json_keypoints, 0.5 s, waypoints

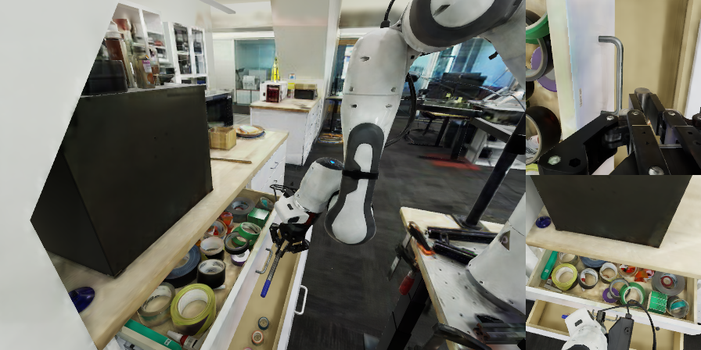R 513 -29 -61, 30 2 -95, -95 3 -30, 14. Camera 420 471 469, 27 -85 -45, -95 -32 3
{"arm": {"points": [476.8, -31.9, 52.9, 529.5, -30.0, -56.3, 497.3, -29.0, -66.6]}}

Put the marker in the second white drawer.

{"arm": {"points": [488.0, -35.9, -9.8, 534.7, -33.6, -120.8, 515.5, -33.1, -127.0]}}
